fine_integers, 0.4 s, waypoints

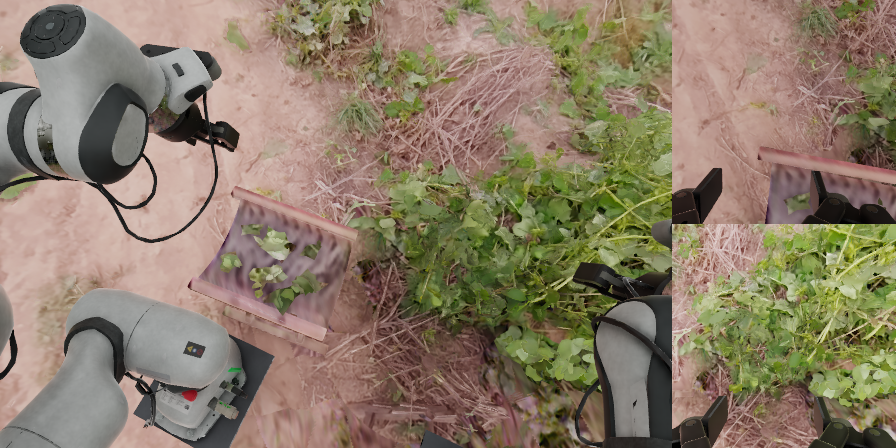R 358 -322 498, 39 14 -91, -6 -98 -18, 75. L 337 382 523, 37 0 -93, 17 -98 7, 75. Camera 11 -15 1114, 41 18 -90, 41 -91 0
35826,-32244,49807,-29175,1425,-5882,7484,33711,38212,52270,30386,2782,5742,7468

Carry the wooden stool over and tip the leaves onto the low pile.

39773,-23572,45668,-26527,3756,-2395,7466,33834,43729,48557,28432,8411,-176,7527
